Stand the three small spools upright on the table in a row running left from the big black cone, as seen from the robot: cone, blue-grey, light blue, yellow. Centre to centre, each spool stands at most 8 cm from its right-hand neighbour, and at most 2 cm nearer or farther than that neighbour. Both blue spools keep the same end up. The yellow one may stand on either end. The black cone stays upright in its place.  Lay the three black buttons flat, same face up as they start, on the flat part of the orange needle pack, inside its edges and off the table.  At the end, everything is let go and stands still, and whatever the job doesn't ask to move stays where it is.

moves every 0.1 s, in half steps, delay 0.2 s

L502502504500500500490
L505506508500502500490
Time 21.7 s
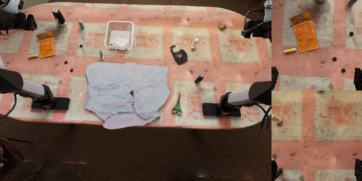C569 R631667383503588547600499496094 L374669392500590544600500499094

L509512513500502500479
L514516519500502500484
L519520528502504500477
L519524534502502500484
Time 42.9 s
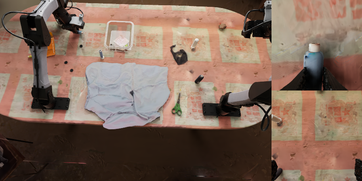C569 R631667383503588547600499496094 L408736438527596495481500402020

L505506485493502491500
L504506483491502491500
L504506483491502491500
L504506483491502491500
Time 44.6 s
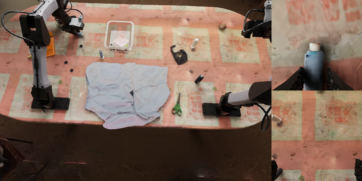C569 R631667383503588547600499496094 L408737436531595492480499402042

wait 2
L500482504
L500464504500500502500
L500446504503500510500
L500440500504500518500
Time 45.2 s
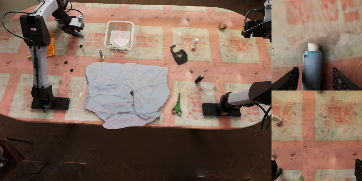C569 R631667383503588547600499496094 L408736436531595492480498402043

L495456494505498532500
L499466492506498544500
L499472494511498553500
L494466501516498557500
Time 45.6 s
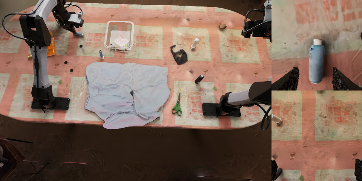C569 R631667383503588547600499496094 L408730436522597492479497402043

L487460507520496558500
L481456512524496560500
L481456514524494560500
L483458512524494560500
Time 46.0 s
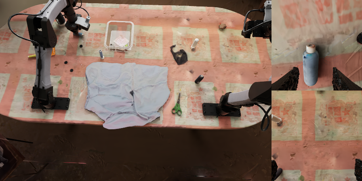C569 R631667383503588547600499496094 L411730435497600495477495403043

L487466513521494554500
L487482509517494549500
L482500506512494539500
L480508504509496529500
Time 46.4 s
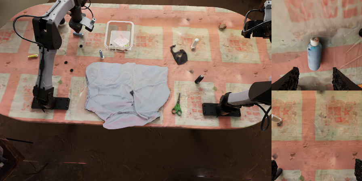C569 R631667383503588547600499496094 L413726436475597504478498403043

L482500506508496519500
L484500506508496515500
L488498505507498511500
L490500505505498512500
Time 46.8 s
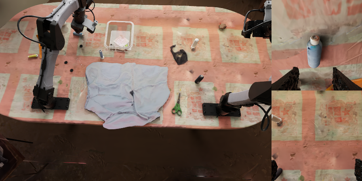C569 R631667383503588547600499496094 L412727436467594505479498402043

L490500505505500510500
L492498505505500510500
L494500505505500508500
L496500504505500506500
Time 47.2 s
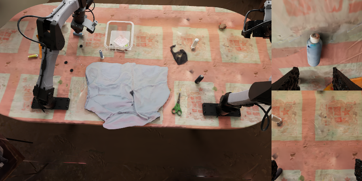C569 R631667383503588547600499496094 L411727436466594505480498402043

hold
L501496506
L503494508
L503494506
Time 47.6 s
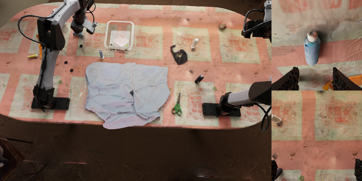C569 R631667383503588547600499496094 L410728435462592505480497402043

L502494504
L502494502
L502494502
L502496500
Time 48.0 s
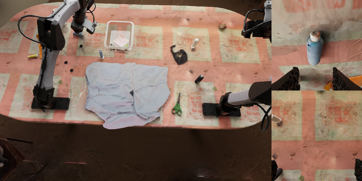C569 R631667383503588547600499496094 L410728436462592506480498402043

L502496500
L502506500
L502518502500504498500
L502526502
L503524506
L505518508504506498500
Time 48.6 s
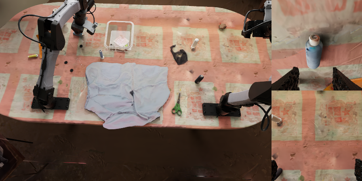C569 R631667383503588547600499496094 L410731435462592505480497402043

L505512510506506497500
L503504508504506498500
L503498510506506497500
L505496510506506497500
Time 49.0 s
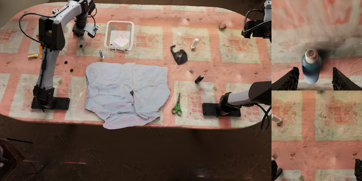C569 R631667383503588547600499496094 L410736435462592505480496402043

L503500508504504498500
L503496508504504498500
L503490508504504498500
L501490506
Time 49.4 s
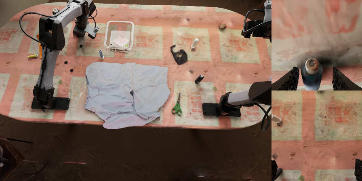C569 R631667383503588547600499496094 L410738436462592506479497402043

L500488504
L500488502
L500488502
L500488502
L500488502
L500490502
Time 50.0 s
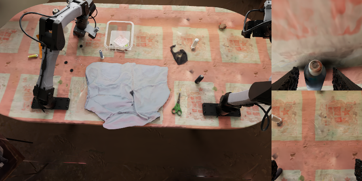C569 R631667383503588547600499496094 L410739436463592507478498402043

L500490502
L500490502
L500494502
hold
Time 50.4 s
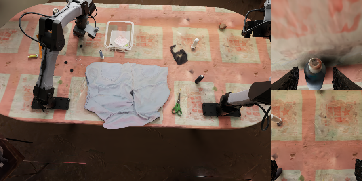C569 R631667383503588547600499496094 L410738436463593507477499403043

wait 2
L500506500
L500510500
L500510500
L500510500
L500508500500500500495
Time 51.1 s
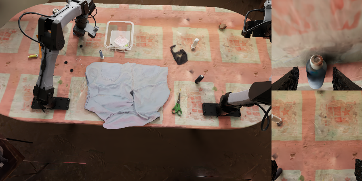C569 R631667383503588547600499496094 L410737436463593508477499403043

L500508498500500500495
L500508498498500500492
L500504500500500500492
L500500502500500500492
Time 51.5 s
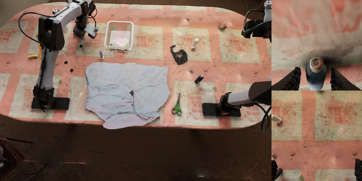C569 R631667383503588547600499496094 L410738436463593508477499403036

L500500502500500500492
L500500500500500500492
L500500500500500500492
L500500500500500500492
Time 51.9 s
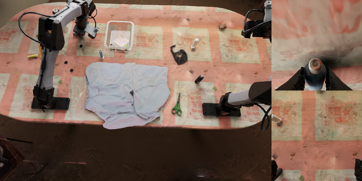C569 R631667383503588547600499496094 L410738436463593508477499403024

L500500500500500500492
L500500500500500500495
L500500500500500500495
L500478500500500500506
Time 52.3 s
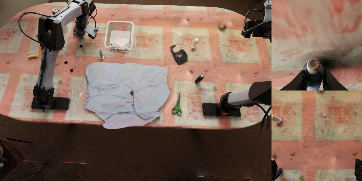C569 R631667383503588547600499496094 L410738436463593508477499403020

L500454500
L496434500499496494500
L491422495497492490500
L482434484490484481500
